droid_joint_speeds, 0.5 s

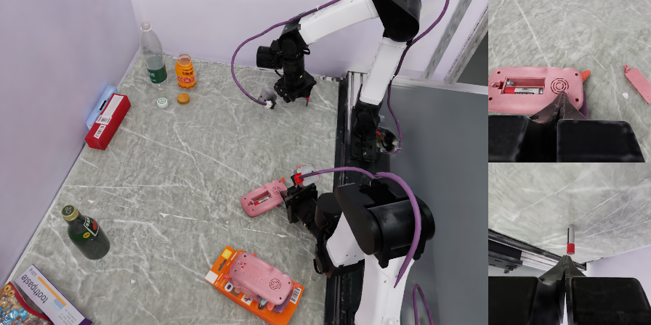R joints -8 89 52 -61 9 -53, 183 -384 62, -15 -14 -98, 72 -70 -1, 0. L joints -66 115 21 80 -15 -4, 203 -43 39, 63 -75 -21, -76 -65 2, 0. Camera 216 461 850, 10 -58 -81, -98 -19 1

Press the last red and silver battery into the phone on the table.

[0.00, 0.00, 0.00, 0.01, 0.00, 0.00, 1.00, 0.00, 0.00, 0.00, 0.00, 0.00, 0.00, 1.00]
